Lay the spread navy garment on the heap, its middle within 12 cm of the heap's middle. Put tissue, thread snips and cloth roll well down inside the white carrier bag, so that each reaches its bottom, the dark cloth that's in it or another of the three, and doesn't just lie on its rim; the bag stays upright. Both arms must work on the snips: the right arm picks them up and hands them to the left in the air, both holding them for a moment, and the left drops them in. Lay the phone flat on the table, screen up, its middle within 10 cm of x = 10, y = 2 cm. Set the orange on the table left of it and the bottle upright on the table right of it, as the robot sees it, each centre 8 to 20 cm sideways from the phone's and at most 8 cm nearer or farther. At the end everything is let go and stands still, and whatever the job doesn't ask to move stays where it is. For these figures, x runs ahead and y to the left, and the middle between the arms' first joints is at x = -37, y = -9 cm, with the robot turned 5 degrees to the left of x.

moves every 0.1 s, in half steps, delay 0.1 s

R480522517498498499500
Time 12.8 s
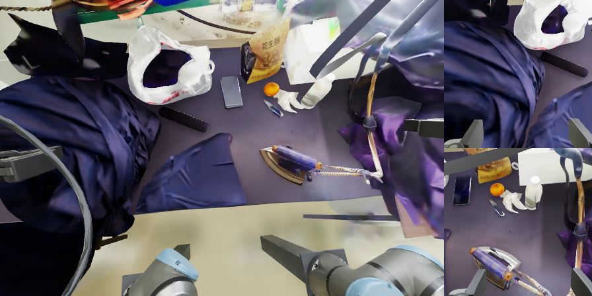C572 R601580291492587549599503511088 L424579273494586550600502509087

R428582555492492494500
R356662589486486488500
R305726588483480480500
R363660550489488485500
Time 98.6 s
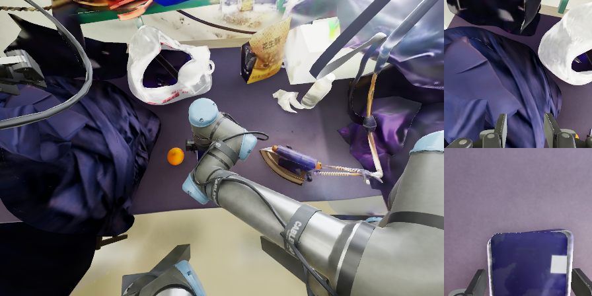C572 R490686307501600500600499507088 L411579306485591540594500535042

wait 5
R500488500
R500476500
R500464500
R500462500
R500464500
R500476500
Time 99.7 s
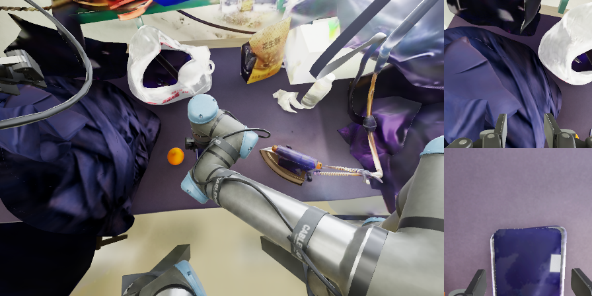C572 R491680307501600500600499507088 L411579306485591540594500535042

R499488502
hold
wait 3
R511498512504502501500
R541496547514508499500
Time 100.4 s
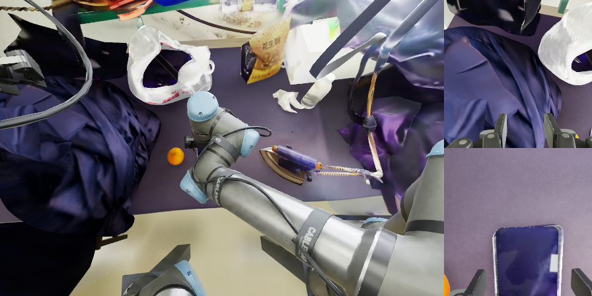C572 R491679307500600500600500507088 L411579306485591540594500535042

R590494595531518494500
R641486640545528490500
R688472664554536488500
R727454671561542486500
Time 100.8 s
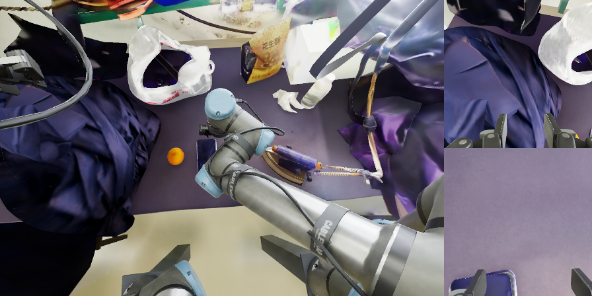C572 R513676329507597524600495491088 L411579306485591540594500535042

R759436658567548482500
R776418631568552481500
R681442573543536486500
R676436548540534486500
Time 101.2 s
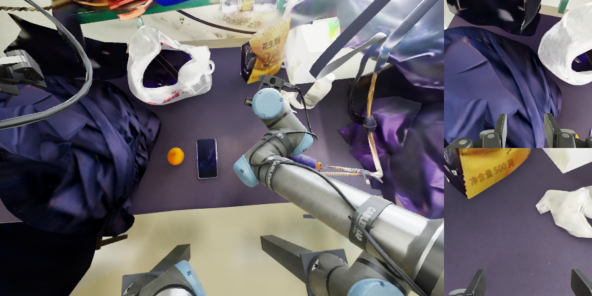C572 R558664353529579554592494460088 L411579306485591540594500535042

R685430534540536486500
R734410528551544483500
R681426507538536485500
R615452496523524491500
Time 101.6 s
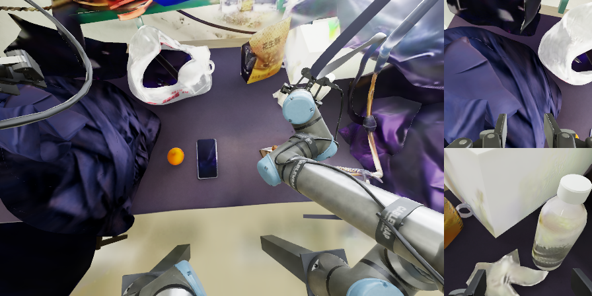C572 R591651358548561563580499440088 L411579306485591540594500535042

R551478498511510496500
R513494497
hold
hold
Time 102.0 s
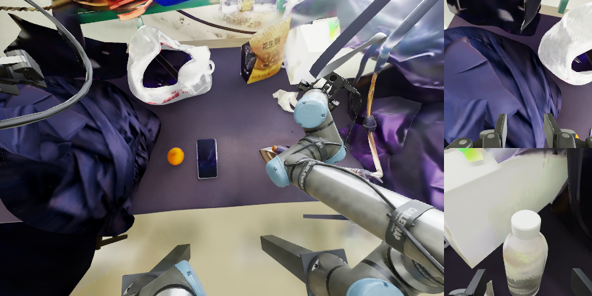C572 R598648358552557564577500437088 L411579306485591540594500535042

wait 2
R505508507
R510514516
R516520524
R516520524
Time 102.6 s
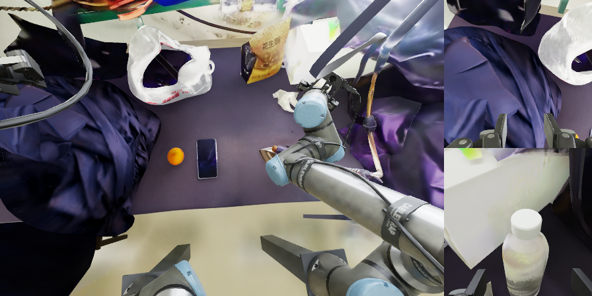C572 R599650360552557564577500437088 L411579306485591540594500535042

R518520523
R515518520
R515516520
R516518521
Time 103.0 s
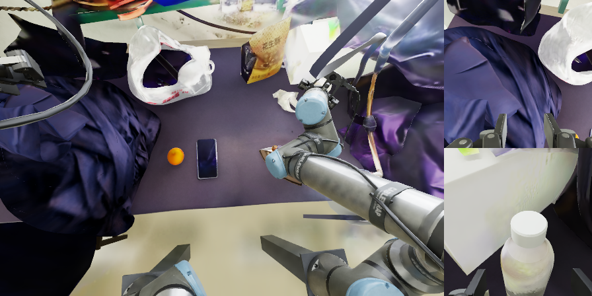C572 R602653363552557564577500437088 L411579306485591540594500535042

R518520523
R519520521
R514516517
R509510510500502500460
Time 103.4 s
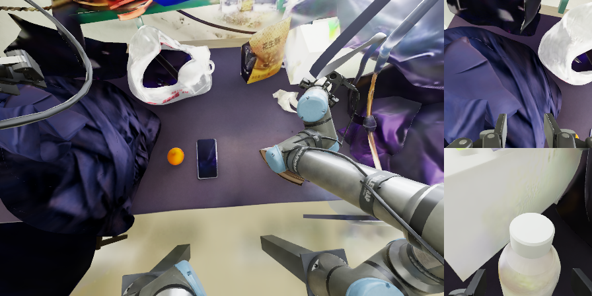C572 R605656367552557564577500437088 L411579306485591540594500535042

R503504505500500500460
R502500501500500500460
R502500501500500500460
R500502500499500502460
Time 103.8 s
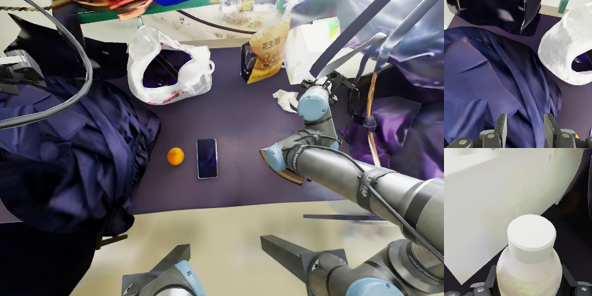C572 R605656367552557564577500437063 L411579306485591540594500535042

R500502500499500502460
R500502500498500499460
hold
hold
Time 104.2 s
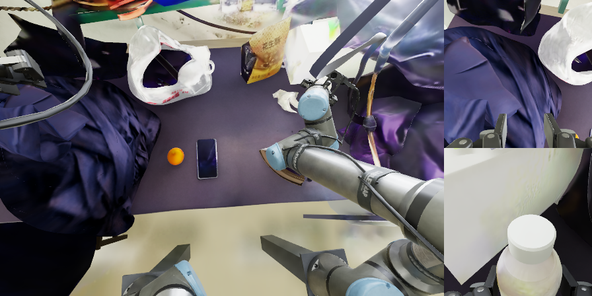C572 R605656367552557563577500436063 L411579306485591540594500535042

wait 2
R501490498
R500478497
R501466496
R501458498
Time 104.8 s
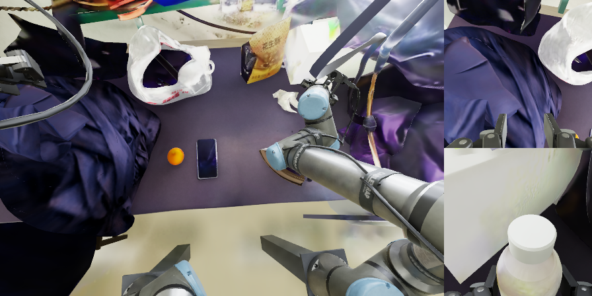C572 R605654367553558563577499436063 L411579306485591540594500535042

R500468500
R499468502
R497466500
R497456500
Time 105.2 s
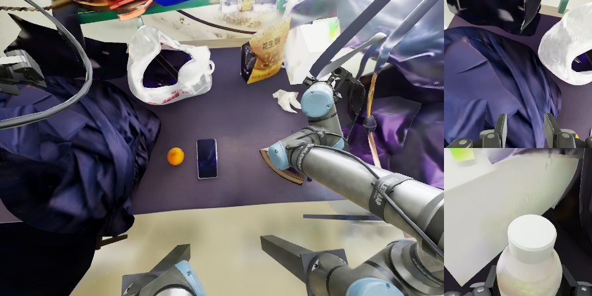C572 R605650366553558563577499436063 L411579306485591540594500535042

R498458499
R500468500
R499480502
R497488503
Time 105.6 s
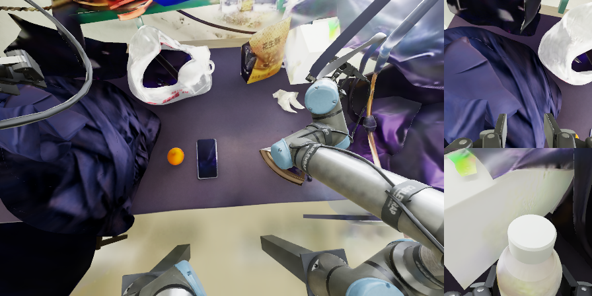C572 R605646366553558563577499436063 L411579306485591540594500535042

R497490503
R500490503
R500490503
R500492503
R499494502
hold
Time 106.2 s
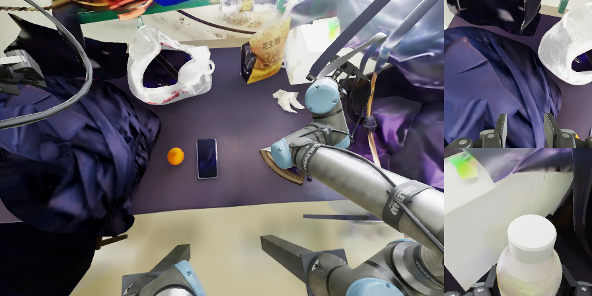C572 R605645366553557563577499436063 L411579306485591540594500535042

hold
hold
hold
R487502494499498502490
R448500481499492502490
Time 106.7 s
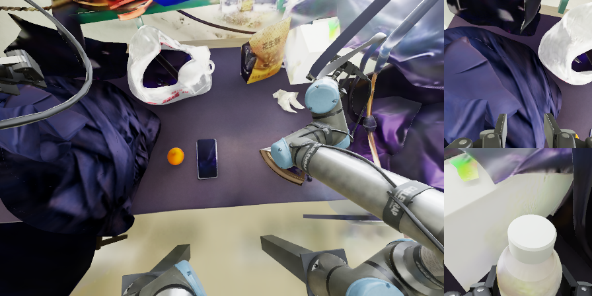C572 R605644366552557563577500436063 L411579306485591540594500535042

R394502459499484502490
R344502431499476502490
R314504405499468502490
R298504377499464502490
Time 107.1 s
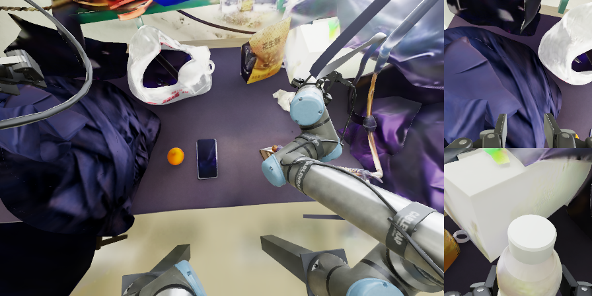C572 R581644356543558569585500447063 L411579306485591540594500535042

R296508354500460500490
R307510337500458500490
R329516330500456500490
R355518327500456500490
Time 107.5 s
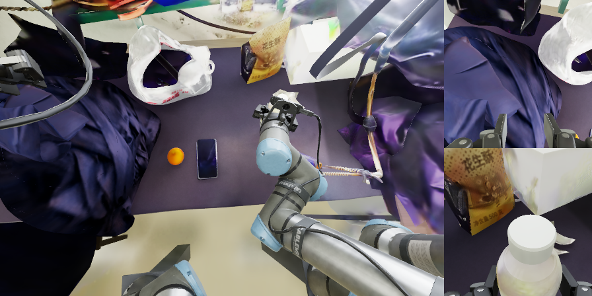C572 R545646328523558578596501471063 L411579306485591540594500535042

R384518336501460498490
R411518353501464498490
R435518378501470498490
R456516409501476498490
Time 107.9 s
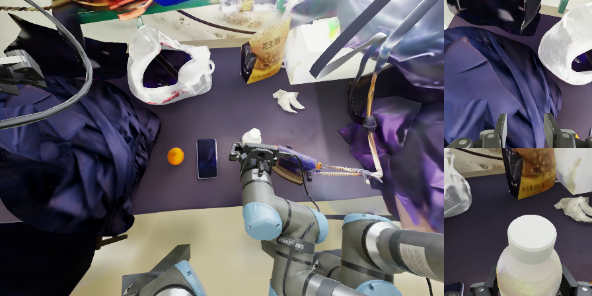C572 R527649300504558581600500494063 L411579306485591540594500535042

R476510444501486498490
R494504476500494500490
R501502496
hold
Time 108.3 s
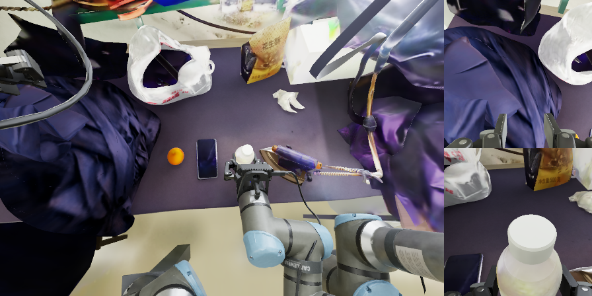C572 R523650294499557582600501501063 L411579306485591540594500535042

R503504500
R503504500
R503504500
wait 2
R500512500
R500524500
R500534500
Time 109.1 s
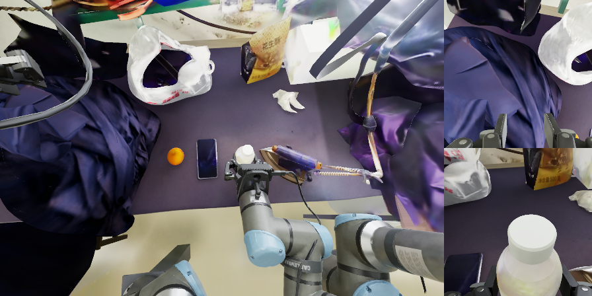C572 R524652294499558582600500501063 L411579306485591540594500535042

R500526500
R500518500
R500512500
R500508500501500498525
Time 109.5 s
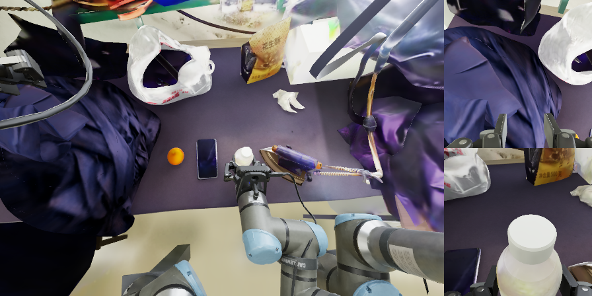C572 R524656294499558582600500501063 L411579306485591540594500535042

R500502500501500498525
R500498500500500500525
R500502497500500500519
R498502499500500500507
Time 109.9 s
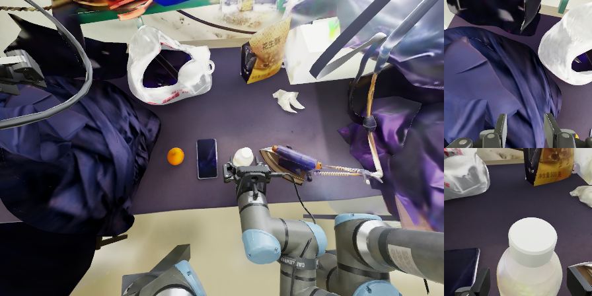C572 R524656294500557582600500501088 L411579306485591540594500535042

hold
hold
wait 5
R500494490
R501486480
